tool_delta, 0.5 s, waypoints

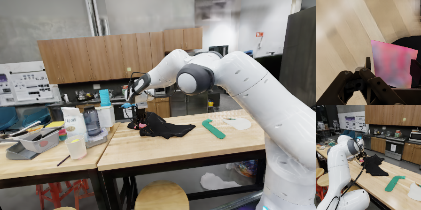R -166 367 860, -15 98 9, 44 -1 90, 61. Camera 451, -2 25 97, 100 9 0

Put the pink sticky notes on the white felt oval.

R312587449502502498460
